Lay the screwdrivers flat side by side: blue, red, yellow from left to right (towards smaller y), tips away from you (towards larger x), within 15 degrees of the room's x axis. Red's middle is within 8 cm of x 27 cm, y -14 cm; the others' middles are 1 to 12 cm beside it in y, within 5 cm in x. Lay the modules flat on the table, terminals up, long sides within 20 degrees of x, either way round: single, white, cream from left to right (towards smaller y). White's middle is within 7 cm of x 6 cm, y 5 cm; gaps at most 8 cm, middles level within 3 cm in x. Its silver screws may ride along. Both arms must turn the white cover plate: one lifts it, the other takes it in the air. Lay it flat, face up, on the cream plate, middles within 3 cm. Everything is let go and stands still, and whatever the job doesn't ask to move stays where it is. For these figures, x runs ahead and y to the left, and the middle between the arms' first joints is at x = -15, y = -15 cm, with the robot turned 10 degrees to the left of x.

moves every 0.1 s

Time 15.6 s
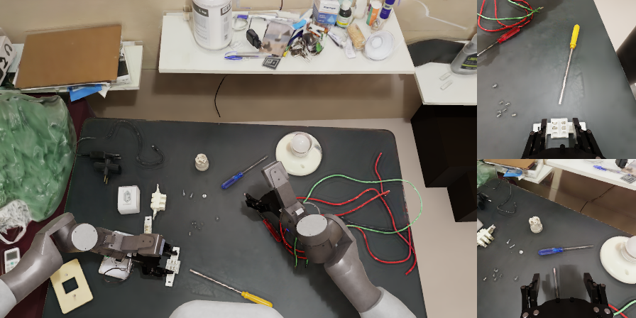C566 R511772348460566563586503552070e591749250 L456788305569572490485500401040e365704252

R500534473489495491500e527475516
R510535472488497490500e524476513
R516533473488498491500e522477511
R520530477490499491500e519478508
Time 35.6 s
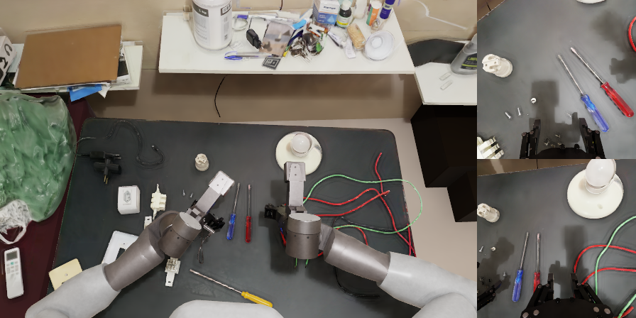C566 R523780340487585551599517498026e604724273 L478792341523587543576511436062e398743269

L472496513496516510500
L472495514496517510500
L473497512495517510500e481440530
L471496513496516510500
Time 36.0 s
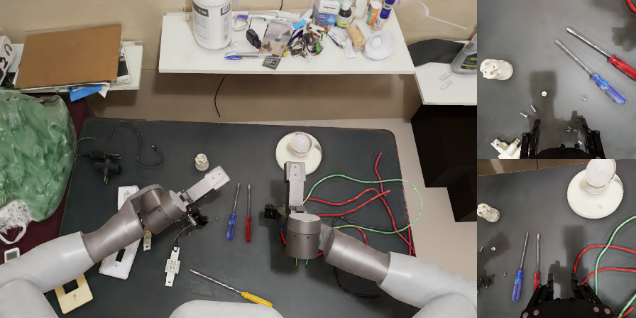C566 R523780340487585551599517498026e604724273 L469792344521593529556513418062e389720282

L472496512496516510500
L473497511495516510500
L473496512495516510500e505444519
L473496512495516509500e510447517
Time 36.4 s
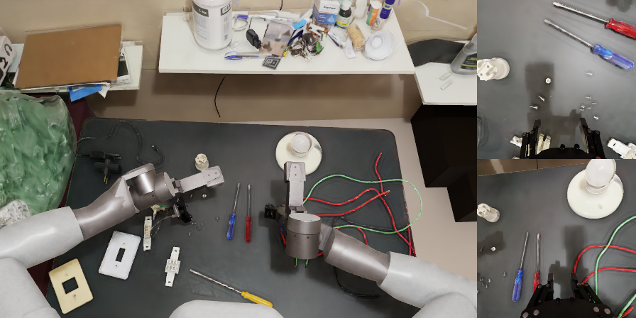C566 R523780340487585551599517498026e604724273 L460792346516598515532509406062e389701290

L472496513496517510500
L474496512496515509500
L480497510497512507500
L483498508498509506500
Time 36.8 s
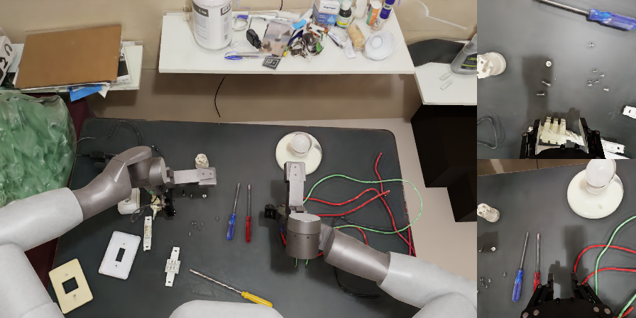C566 R523780340487585551599517498026e604724273 L452791349508599507511506401062e393688294

L490499504498505504500
L492498504499504503500
L492499504499506503500
L492499504498506503500
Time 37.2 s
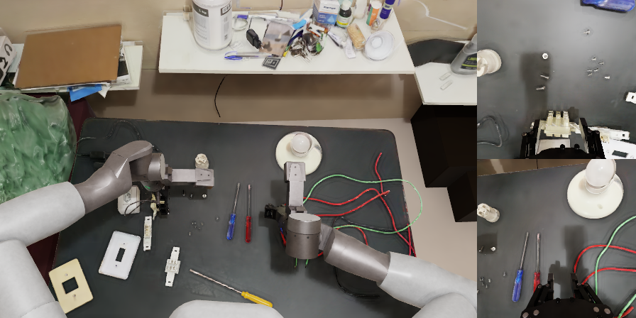C566 R523780340487585551599517498026e604724273 L449791349504600503503503400062e395686295

L492499504498505503500
L492499504499505503500
L491499504499505503500
L494499503499503502500
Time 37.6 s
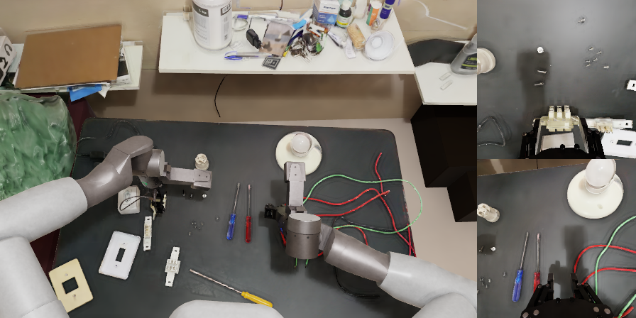C566 R523780340487585551599517498026e604724273 L446790350500600500496500400062e397684297

L497499502
hold
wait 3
R495501496500496500500e501498501
R479503486501485498500e499496505
